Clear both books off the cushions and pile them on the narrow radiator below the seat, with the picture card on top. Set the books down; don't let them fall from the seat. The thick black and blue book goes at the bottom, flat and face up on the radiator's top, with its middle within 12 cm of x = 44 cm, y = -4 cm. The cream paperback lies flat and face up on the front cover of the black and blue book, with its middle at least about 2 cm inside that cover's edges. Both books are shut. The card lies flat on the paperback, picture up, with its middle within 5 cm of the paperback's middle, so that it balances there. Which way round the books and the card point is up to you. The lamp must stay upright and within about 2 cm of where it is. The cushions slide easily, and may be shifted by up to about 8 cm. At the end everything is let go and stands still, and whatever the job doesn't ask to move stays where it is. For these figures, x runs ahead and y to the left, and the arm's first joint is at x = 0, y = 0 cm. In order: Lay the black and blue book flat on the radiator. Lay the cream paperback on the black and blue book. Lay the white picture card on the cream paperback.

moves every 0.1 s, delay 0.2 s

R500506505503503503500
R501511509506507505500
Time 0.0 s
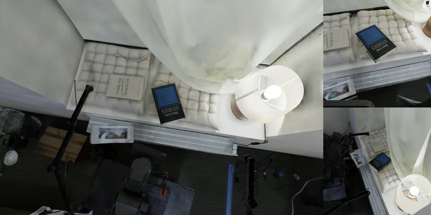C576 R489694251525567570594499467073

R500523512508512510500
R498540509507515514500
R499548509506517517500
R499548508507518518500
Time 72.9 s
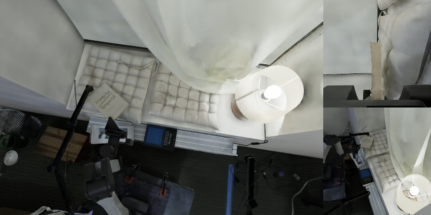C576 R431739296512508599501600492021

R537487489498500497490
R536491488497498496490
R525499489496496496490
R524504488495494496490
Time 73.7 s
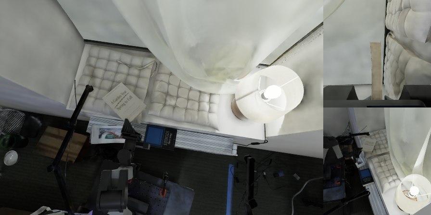C576 R458728292516505599502600495021

R519513486494486498490
R517514485494484498490
R517515484493482499490
R515515485493484499490
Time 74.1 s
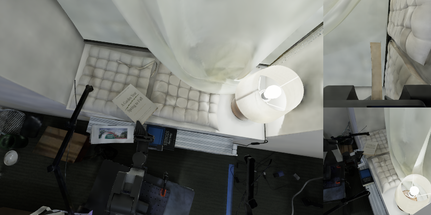C576 R472727289510504599503600496021

R517514485493484499490
R518512486494483499490
R518510487495483499490
R521508485496484499490
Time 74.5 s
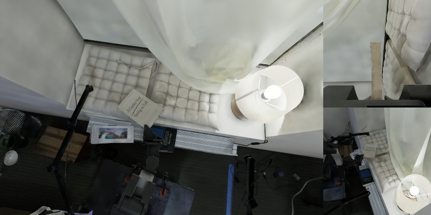C576 R482728283499506600504600494021

R521511483495483499490
R519513482494483500490
R521514480495483500490
R521515477494483501490
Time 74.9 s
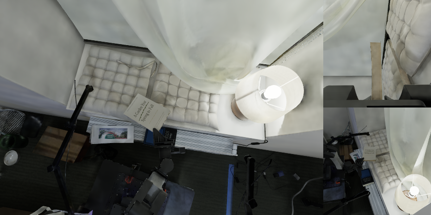C576 R494727278490506599506600495021

R520517477494484502490
R519522474494484503490
R519524473494484504490
R514527476494485505490
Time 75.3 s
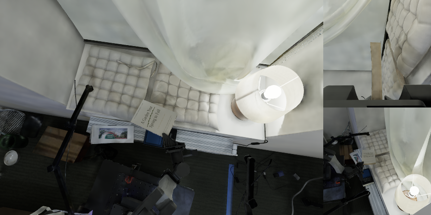C576 R505725272480507598510599495021

R511533474494486506490
R509536474494486506490
R506543473495486507490
R503545473498487506490
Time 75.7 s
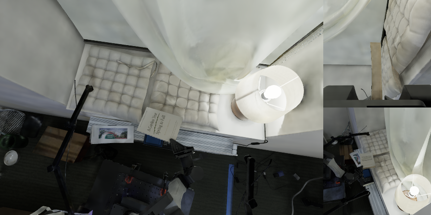C576 R513729265471510595508599492021

R497548475499488507490
R493548476500488508490
R490548479501489508490
R488547481503490507490
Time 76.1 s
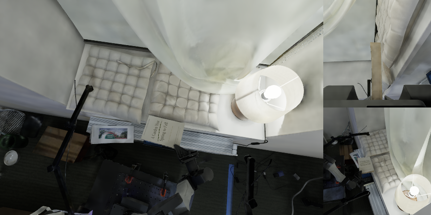C576 R517740258464513593504599488021

R487534485503492507490
R486521489503493507490
R486510491502494508490
R487507492501494510490
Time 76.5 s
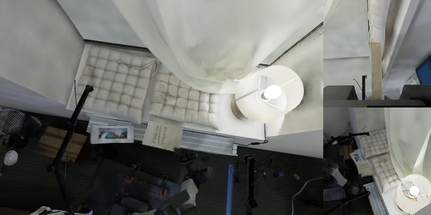C576 R517750255461513591507599489021

R486508492500494511490
R486507492501495511490
R488506493502496508490
R490504494500497508490
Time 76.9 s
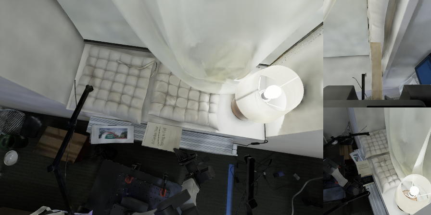C576 R517750255459512590506599490021

R490514494499497509490
R492527495499497507490
R493536499500497504490
R492536501502496501490
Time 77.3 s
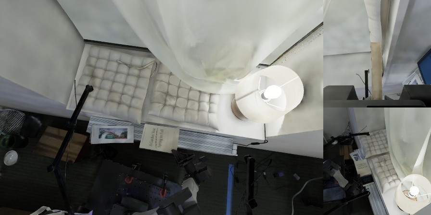C576 R513755253455508589496599489021

R492534504503496500490
R492532505503495501490
R498533509502495501490
R503533512503496500490
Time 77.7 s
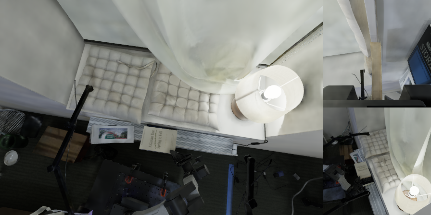C576 R513769253454508588494599488021

R502521510504496498490
R509517508504498498490
R517518508504499498490
R516515507504499499490
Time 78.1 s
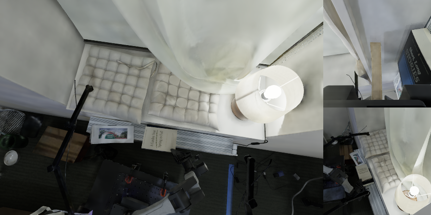C576 R515780255453508588496599488021

R516518504504500499490
R520519502505502498490
R518514500504502498490
R514513500503502501490
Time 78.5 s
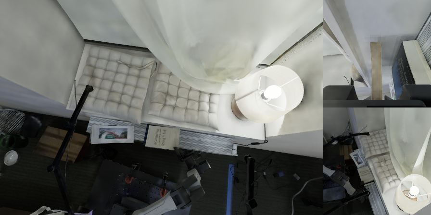C576 R521788258453508588501600491021

R510513502
R507512503501500503490
R502511500500500505490
R501509499500499505490
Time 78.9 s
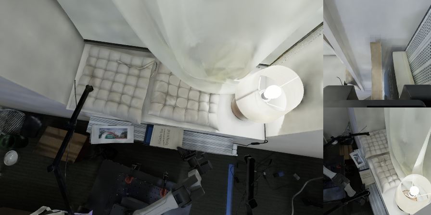C576 R526795258456508590505600494021

R501508499500499505490
R501504499500499504490
R500505499
R500507499
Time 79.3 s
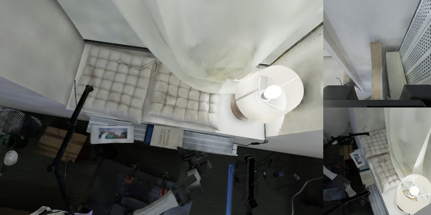C576 R526798258456507589502600493021

R500509499
R499510499
R499511499
R499510499
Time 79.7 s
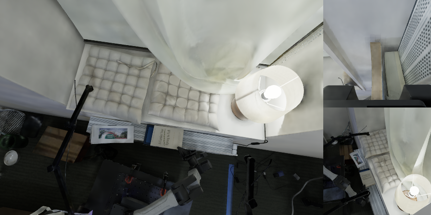C576 R526799258455505589500600495021

R499509499
R499508500
R499508500
R499508500
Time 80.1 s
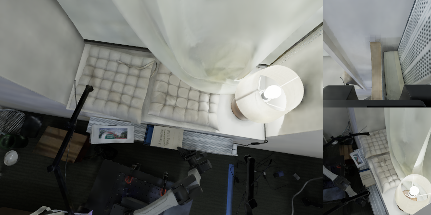C576 R526800258454504589500600495021

R499508500
R499507500
R499507500
R500507501497501499490
R500506501497501499490
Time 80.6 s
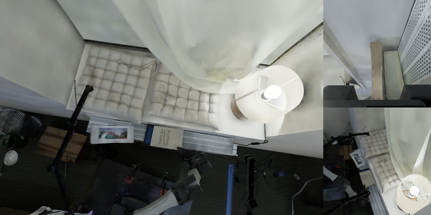C576 R526800258454503589500600496021

R500506501498501498490
R500506501498501498490
R500506501497501499490
R500506501497501499490
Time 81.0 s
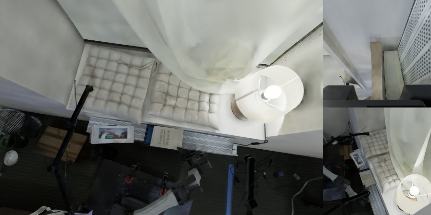C576 R526800258454503589500600496021

R500506501498501499490
R500506501498501499490
R500505501
R500504501
R500504501
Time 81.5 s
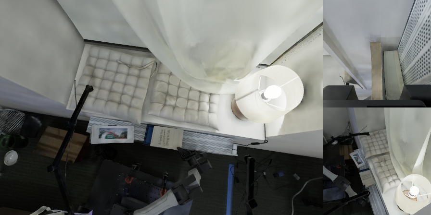C576 R526800258454503589500600497021

R500504500
R500503500
R500503501
R500503501498501499529
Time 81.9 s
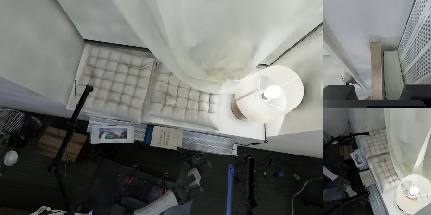C576 R526800258454503589500600497021

R500503500498501499529
R500503500498501500527
R496493498503498503506
R495489497505497504500
R496488497505497503500
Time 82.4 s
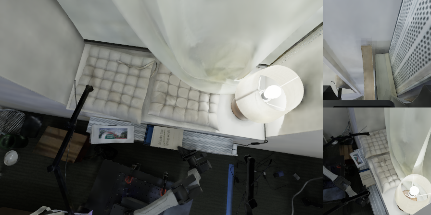C576 R527805258458511590504599489052

R496488498505497503500
R498490499505498501500
R500492500504499500500
R512492503502501497500
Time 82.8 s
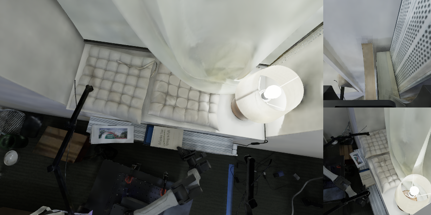C576 R526803258456508589501600491050

R524491506499503495500
R535489510499505491500
R545487513499506486500
R549482516498507481500
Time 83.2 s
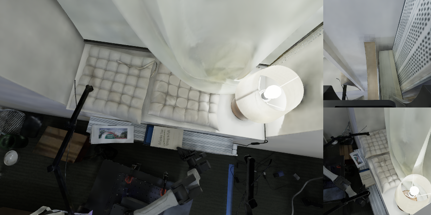C576 R527802258456507589501600493050

R549477519496507479500
R540469523496505475500
R534462527496503471500
R517454529495500468500
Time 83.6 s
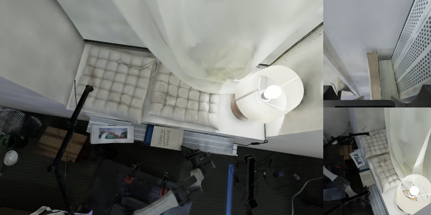C576 R535800261461515591511599488050

R497455530493497467500
R474466530490493466500
R462475527489491465500
R455483523488490462500
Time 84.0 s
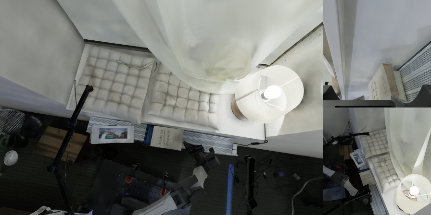C576 R533787268463530588536592484050

R454486520488489461500
R455485517488489460500
R456484515489488459500
R457483513490489458500
